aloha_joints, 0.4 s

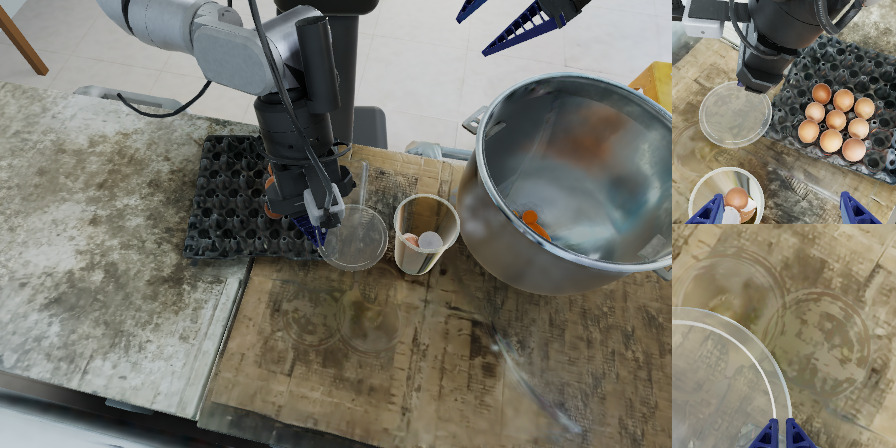R joints -80 -28 52 -76 -53 79 -49, 538 -6 175, 47 17 -86, 34 -94 0, 6. L joints -51 87 -7 -103 123 78 119, 391 181 432, 28 -71 -64, -93 -38 0, 58. Camera 820 17 783, -46 0 -89, 0 100 0
[-0.899, 1.510, -0.121, -1.793, 2.151, 1.363, 2.071, 0.56, -1.397, -0.493, 0.903, -1.334, -0.919, 1.379, -0.859, 0.06]

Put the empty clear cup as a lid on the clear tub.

[-0.899, 1.510, -0.121, -1.793, 2.151, 1.363, 2.071, 0.57, -1.408, -0.468, 0.903, -1.323, -0.906, 1.384, -0.845, 0.00]
